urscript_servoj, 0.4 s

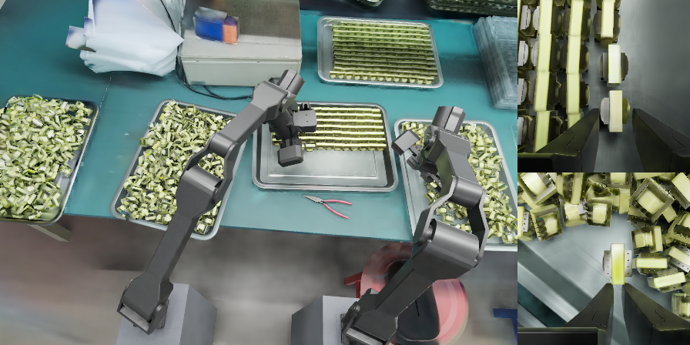R joints -20 111 76 -33 11 27, 400 -413 53, 28 -31 -91, -76 -65 -1, 4. L joints -28 149 133 -61 22 53, 459 -83 26, 2 -44 -90, -99 -11 3, 21. Camera -36 -1 853, 44 2 -90, 8 -100 2
servoj([-0.3564, 1.9440, 1.3311, -0.5781, 0.1929, 0.4672]) # right
rq_move(242) # right
servoj([-0.4832, 2.5972, 2.3241, -1.0587, 0.3903, 0.9263]) # left
rq_move(191) # left

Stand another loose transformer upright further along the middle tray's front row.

servoj([-0.2427, 1.8340, 1.2177, -0.3300, 0.0932, 0.7615]) # right
rq_move(255) # right
servoj([-0.4633, 2.4499, 2.3061, -1.1415, 0.3984, 0.7725]) # left
rq_move(187) # left
